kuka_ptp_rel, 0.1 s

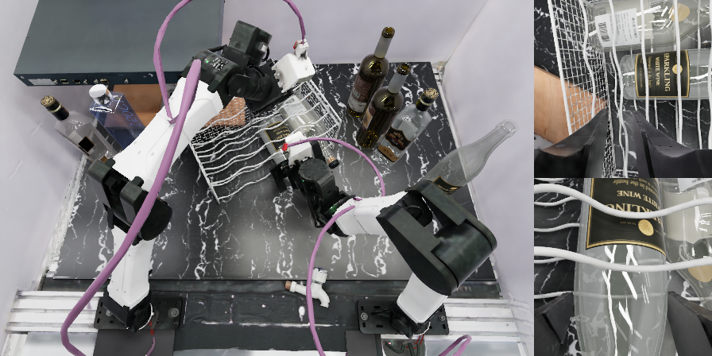R joints 39 106 38 47 14 -5, 381 -57 54, 86 37 -35, 45 -87 17, 86. L joints -33 127 133 -56 10 37, 461 4 211, 45 -49 -74, -88 -38 -29, 24. Camera -9 -7 789, 42 2 -91, 1 -100 -2

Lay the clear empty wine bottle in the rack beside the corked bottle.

R: GRIP(86.8)
L: PTP_REL {A1 0.13, A2 1.48, A3 1.12, A4 -0.69, A5 -0.20, A6 -0.71}
L: GRIP(23.7)
